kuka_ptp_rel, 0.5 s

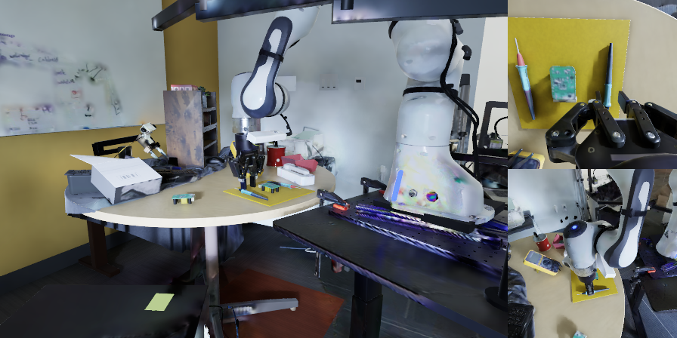R joints 14 26 5 -137 -8 161 19, 457 164 37, -2 -1 -100, -10 100 -1, 36. Camera -335 761 304, 77 -60 -21, -62 -79 -1

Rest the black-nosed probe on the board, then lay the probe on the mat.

PTP_REL {A1 -0.23, A2 1.23, A3 0.09, A4 0.03, A5 0.22, A6 1.48, A7 -0.36}
GRIP(36.0)
